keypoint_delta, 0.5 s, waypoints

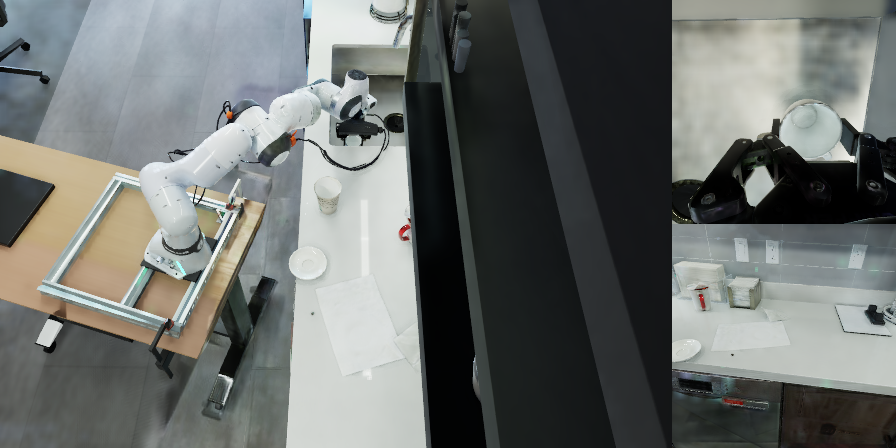R 67 1680 1464, -2 100 -4, -100 -2 4, 64. Camera 1570, 0 84 54, 100 0 0

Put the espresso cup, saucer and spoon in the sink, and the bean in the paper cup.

R509522505528498505481500510
